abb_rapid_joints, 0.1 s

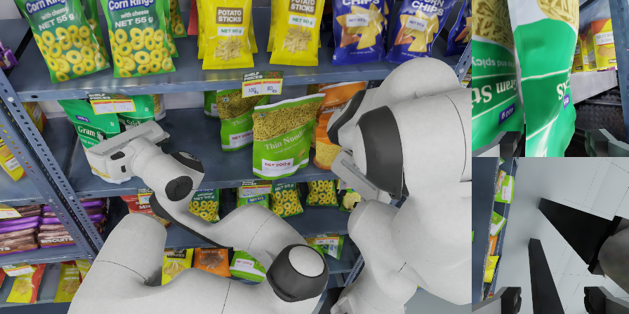R joints 135 23 -140 -166 33 119 85, 251 -283 66, -33 31 -89, -92 -31 23, 51. L joints 70 -100 -104 -154 -152 174 -84, 420 355 225, 77 64 -3, -64 76 11, 50. Camera -290 96 865, 67 -7 -74, -10 -99 0
T_ROB_R: MoveAbsJ [134.6,23.2,-140.1,-165.9,32.8,118.8,84.9], vmax, fine, tool0;
T_ROB_R: g_MoveTo 51.0;
T_ROB_L: MoveAbsJ [69.5,-99.5,-104.2,-153.6,-151.7,174.2,-83.9], vmax, fine, tool0;
T_ROB_L: g_MoveTo 49.8;

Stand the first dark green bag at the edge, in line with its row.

T_ROB_R: g_MoveTo 53.9;
T_ROB_L: MoveAbsJ [76.0,-100.4,-100.6,-148.6,-159.8,174.1,-73.0], vmax, fine, tool0;
T_ROB_L: g_MoveTo 47.3;
